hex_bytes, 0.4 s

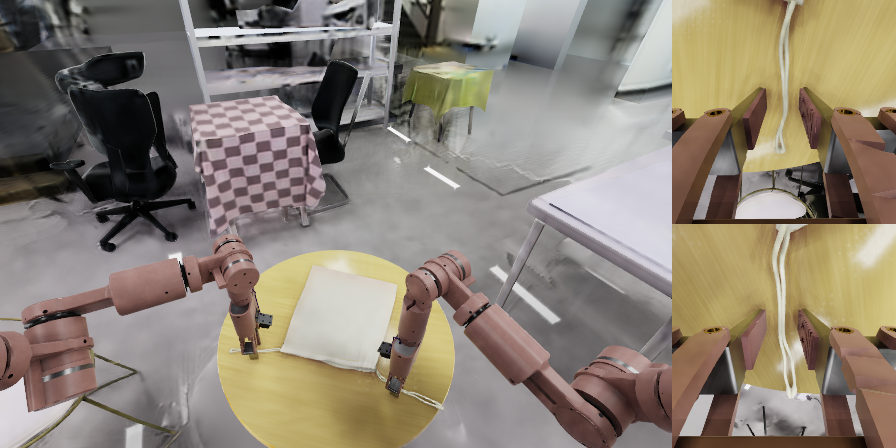R 142 725 351, 1 100 1, 54 -1 84, 28. L -199 726 441, 0 100 0, 6 0 -100, 30. Base. Camera 740, 0 61 79, 100 0 0

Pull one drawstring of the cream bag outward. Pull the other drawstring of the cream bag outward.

7F97FA7FA800801809B238218307E97FA8107FABCD800800800
